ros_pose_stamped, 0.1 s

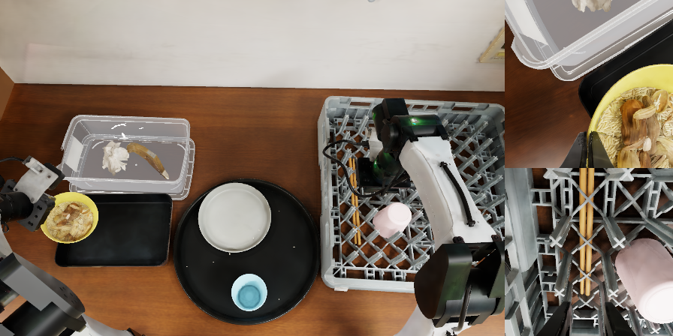R 364 -223 155, 1 -1 -100, -4 -100 1, 22. L 323 501 144, 47 -10 -88, -50 -85 -17, 4. Camera 35 39 913, 44 1 -90, 2 -100 0
right_pose: {position: {x: 0.3638, y: -0.2230, z: 0.1555}, orientation: {x: 1.000, y: -0.018, z: 0.005, w: 0.003}}
right_gripper: {position: 0.0221}
left_pose: {position: {x: 0.3231, y: 0.5012, z: 0.1444}, orientation: {x: -0.930, y: 0.273, z: -0.246, w: 0.018}}
left_gripper: {position: 0.0040}

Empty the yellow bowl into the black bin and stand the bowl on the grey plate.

right_gripper: {position: 0.0223}
left_pose: {position: {x: 0.3229, y: 0.5032, z: 0.1438}, orientation: {x: -0.931, y: 0.271, z: -0.243, w: 0.019}}
left_gripper: {position: 0.0000}
